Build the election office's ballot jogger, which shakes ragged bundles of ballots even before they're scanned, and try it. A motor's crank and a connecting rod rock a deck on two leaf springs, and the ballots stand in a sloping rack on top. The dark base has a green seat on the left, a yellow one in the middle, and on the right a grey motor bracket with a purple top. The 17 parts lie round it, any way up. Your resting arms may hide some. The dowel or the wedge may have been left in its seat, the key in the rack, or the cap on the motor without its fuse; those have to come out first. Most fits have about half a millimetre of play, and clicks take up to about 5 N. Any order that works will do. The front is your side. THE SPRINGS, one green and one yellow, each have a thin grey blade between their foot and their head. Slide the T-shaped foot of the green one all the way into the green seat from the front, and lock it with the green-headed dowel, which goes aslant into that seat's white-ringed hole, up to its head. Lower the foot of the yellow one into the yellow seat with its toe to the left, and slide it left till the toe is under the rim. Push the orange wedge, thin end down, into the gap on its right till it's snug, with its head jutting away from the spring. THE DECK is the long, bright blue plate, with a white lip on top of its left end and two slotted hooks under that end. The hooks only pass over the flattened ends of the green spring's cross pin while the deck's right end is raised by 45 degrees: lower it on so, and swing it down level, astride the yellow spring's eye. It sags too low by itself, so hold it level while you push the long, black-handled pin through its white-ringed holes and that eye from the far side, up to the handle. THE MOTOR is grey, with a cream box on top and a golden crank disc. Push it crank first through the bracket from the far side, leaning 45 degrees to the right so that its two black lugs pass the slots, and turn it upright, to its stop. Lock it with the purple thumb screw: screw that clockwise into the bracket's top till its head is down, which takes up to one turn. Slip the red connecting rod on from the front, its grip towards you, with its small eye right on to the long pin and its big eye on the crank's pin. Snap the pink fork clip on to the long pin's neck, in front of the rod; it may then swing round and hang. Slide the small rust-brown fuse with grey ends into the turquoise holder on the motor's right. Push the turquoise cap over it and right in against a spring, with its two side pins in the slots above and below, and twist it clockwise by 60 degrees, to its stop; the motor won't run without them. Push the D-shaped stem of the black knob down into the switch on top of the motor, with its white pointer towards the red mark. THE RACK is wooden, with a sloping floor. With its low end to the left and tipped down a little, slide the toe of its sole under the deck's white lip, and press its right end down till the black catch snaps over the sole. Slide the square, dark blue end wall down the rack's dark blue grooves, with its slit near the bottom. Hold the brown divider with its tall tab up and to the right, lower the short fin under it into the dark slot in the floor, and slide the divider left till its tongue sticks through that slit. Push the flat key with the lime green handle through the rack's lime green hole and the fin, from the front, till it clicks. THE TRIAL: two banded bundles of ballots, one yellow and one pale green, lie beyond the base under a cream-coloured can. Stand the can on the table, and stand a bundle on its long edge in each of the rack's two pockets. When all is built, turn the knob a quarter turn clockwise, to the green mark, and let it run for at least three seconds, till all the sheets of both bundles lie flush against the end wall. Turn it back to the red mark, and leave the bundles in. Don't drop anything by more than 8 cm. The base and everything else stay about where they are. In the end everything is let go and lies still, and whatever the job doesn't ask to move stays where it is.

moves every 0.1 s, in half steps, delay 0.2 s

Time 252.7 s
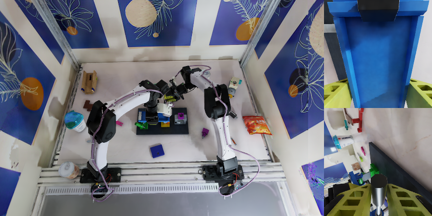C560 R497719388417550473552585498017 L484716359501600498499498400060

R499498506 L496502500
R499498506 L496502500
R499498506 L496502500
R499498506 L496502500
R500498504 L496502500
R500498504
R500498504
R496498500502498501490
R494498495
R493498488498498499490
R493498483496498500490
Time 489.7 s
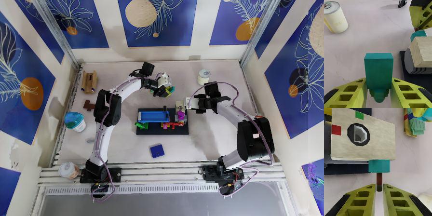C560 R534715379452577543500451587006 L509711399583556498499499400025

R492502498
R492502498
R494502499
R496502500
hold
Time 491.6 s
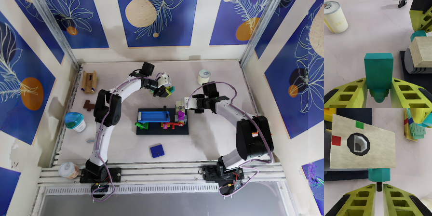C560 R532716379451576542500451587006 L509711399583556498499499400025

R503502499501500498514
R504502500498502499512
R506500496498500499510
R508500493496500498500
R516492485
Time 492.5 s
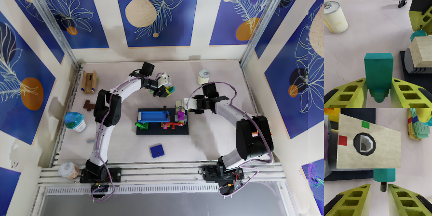C560 R532716378451577540500454589018 L509711399583556498499499400025

R529442485509498500500
R520458492506498501500
R515470492
R512476494
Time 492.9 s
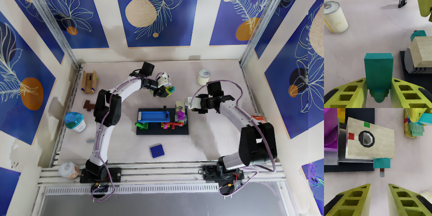C560 R535711375451577541501454589018 L509711399583556498499499400025

R512478494
R511476496507498499500
R510476498507498499500
R509478500507498499500
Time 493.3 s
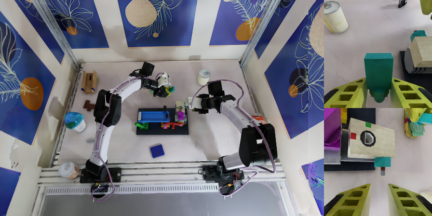C560 R536710375451577540501455589018 L509712399583556498499499400025

R504486500
R503496499
hold
hold
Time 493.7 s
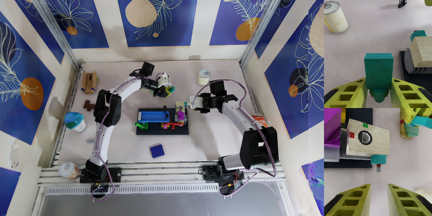C560 R537707375451576542500452588018 L509712399583556498499499400025

hold
hold
R503500488488506506537 L500492500510498502490
R507500477479512508537 L499484502520498505490
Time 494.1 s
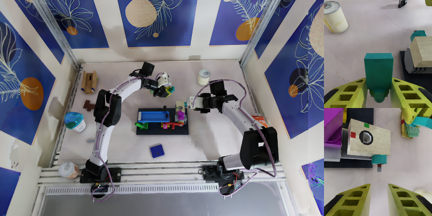C560 R537707375451576542500452588018 L509712399583556498499499400025

R508494473475516510520 L501458489534496507490
R510488474473518514500 L505418480551496509490
R509484476473518514500 L507376470564496506490
R509484476473518514500 L511346472571496500490
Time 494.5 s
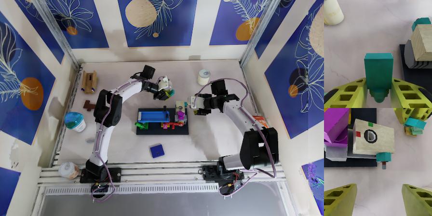C560 R538707372450578538504458591055 L508717396579561500500500400025

R503490479477516511500 L508364488561496498490
R508484475473520514500 L502382487556492498490
R513476473468524516500 L497400483555488502490
R514474476471524515500 L494416480547488503490
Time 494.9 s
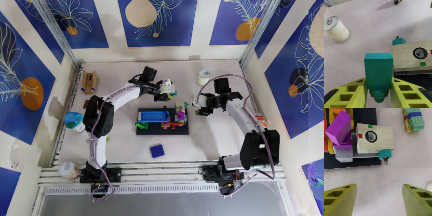C560 R540704370449579534512467594055 L510702388578561514499524403025

R513470473470526517500 L500394476552490498490
R513474468465526519500 L501376479556488494490
R512476470467524518500 L496384480553486492490
R514472471464528520500 L498384486550486488490
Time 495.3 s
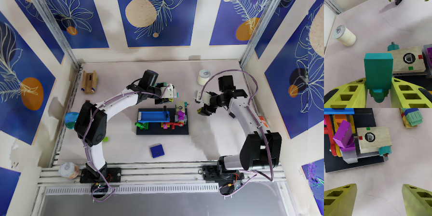C560 R543700368447579532524478595055 L511696381575561525499539408025

R515470465460530523500 L497390492548486487490
R516464461455534525500 L496396494546484487490
R516462461454536527500 L496392489546484487490
R515464459451536528500 L501392489548484483490
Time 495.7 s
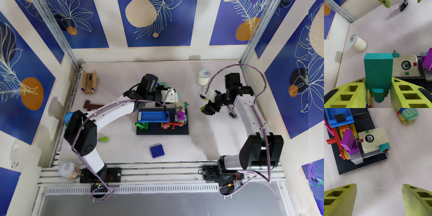C560 R547694366445578529538492592055 L511687375575555537502554416025

R515466459450536530500 L501392494548484478490
R515468459450538531500 L502396496549482477490
R514468462450538531500 L503398499547482476490
R507474466449538533500 L504402500546480473490
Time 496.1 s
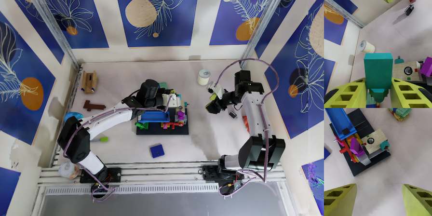C560 R551686362441576528553511584055 L513681370575547546506565424025

R502476472449540533500 L504406502545480470490
R491484476447540532500 L504412502546478469490
R485490480447540532500 L504412502545478466490
R476492480447538532500 L509414495548474459490
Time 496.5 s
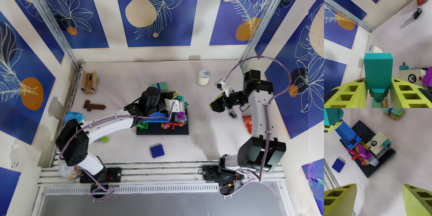C560 R554680359437572528565531569055 L516679367575537555512574434025

R472492480445538531500 L513418491551468453490
R470490479445536531500 L516434485548464450490
R471490477445536531500 L518450486545462448490
R470488475446536530500 L512466488535462450490
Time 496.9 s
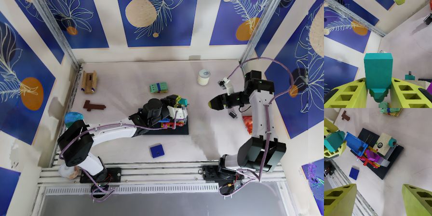C560 R552678357432569525570551549055 L521678362575519564524582448025

R468486474446534530500 L510470487529464452490
R467486471446532530500 L507474490521474461490
R465486470446530530500 L503480493516482472490
R472492476456522523500 L492470503510486478490
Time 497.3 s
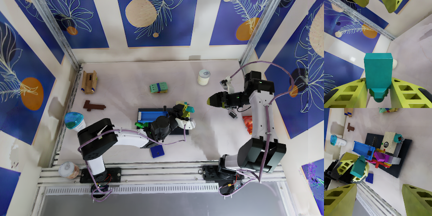C560 R550676355428565524569568525055 L529685356570503572537584461025

R473494474456522523500 L485460508509486480490
R471494473453524524500 L485456508509488482490
R469492472448526526500 L485460508508490484490
R467494471445528527500 L486464507507490486490
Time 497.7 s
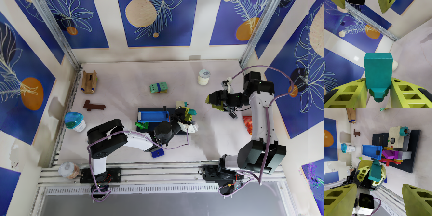C560 R547673353425561523564577504055 L530687355568498574542584464025

R466500479449526524500 L488468507506492487490
R465508485454522522500 L488470507505492489490
R466516493465516517500 L488474506504494491490
R469522501477510511500 L491480505503494493490
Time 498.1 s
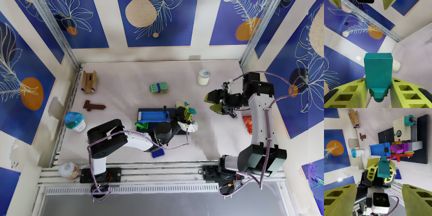C560 R543670351421558522555582482055 L530685355566495575544583466025

R472522507486506507500 L495484502503496495490
R476520509491504505500 L497490501
R479520503494500504500 L501494498
R481522498495498502500
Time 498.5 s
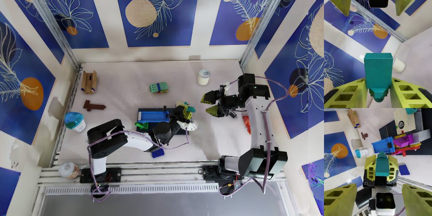C560 R539672349420556520550582472055 L528683356564492577548582469025

R481524493495496502500
R483522494495496502500
R488520497495498502500
R491518500
